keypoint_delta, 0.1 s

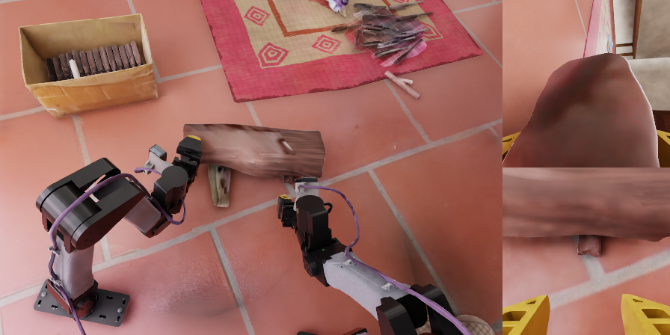R 204 793 310, -4 59 81, 100 0 5, 45. L -74 783 436, 20 21 96, 16 -97 17, 76. Camera 865, 10 89 44, 99 -11 0

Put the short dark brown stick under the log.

R500500500496500500505500500 L496508497505485503511519493
